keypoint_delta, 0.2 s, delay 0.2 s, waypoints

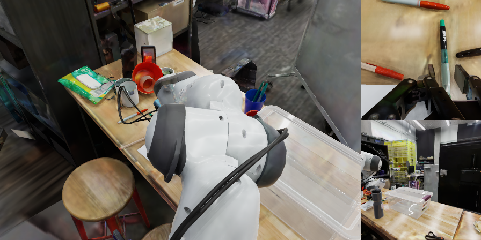R -62 785 756, -51 74 44, 67 3 74, 33. Camera 807, 0 71 70, 100 0 0

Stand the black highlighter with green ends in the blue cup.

R496504505509504507503501500
